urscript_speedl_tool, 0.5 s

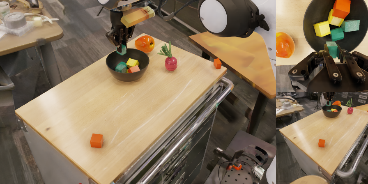R -64 591 933, 1 100 -1, -68 0 -74, 24. Camera 686, 0 66 75, 100 0 0

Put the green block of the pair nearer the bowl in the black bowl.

speedl(in_tool([0.001, 0.002, 0.053, 0.00, -0.01, 0.02]), a=5)
rq_move(255)
